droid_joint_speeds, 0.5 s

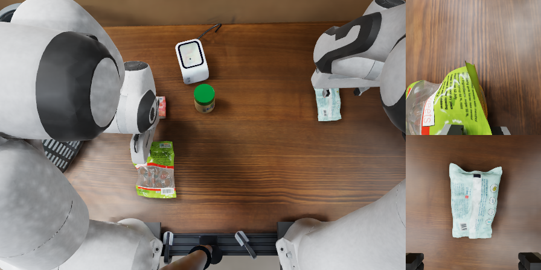R joints 10 15 -23 -140 4 140 27, 420 -363 126, -24 0 -97, 3 -100 0, 78. L joints -10 17 2 -156 -5 146 -45, 276 209 53, -47 2 -88, 88 -6 -47, 19. Camera 26 26 902, 32 2 -95, 0 -100 -2

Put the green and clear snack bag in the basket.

[0.00, 0.00, 0.00, 0.00, 0.00, 0.00, 0.00, 0.00, 0.03, -0.47, 0.05, -0.02, 0.15, -0.44, 0.01, 0.92]
